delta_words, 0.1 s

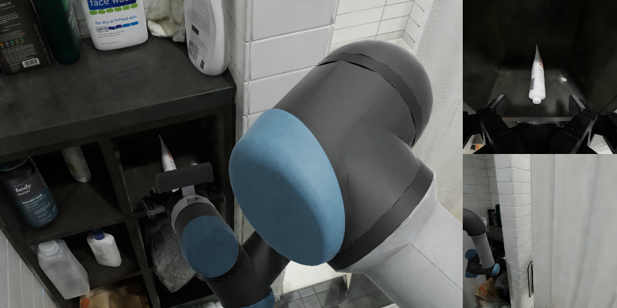R -103 772 543, -26 58 77, 95 3 30, 85. Camera 824, 0 78 63, 100 0 0

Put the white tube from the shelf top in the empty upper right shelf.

R right 16 up 29 near 55 tipaway 0 open 1
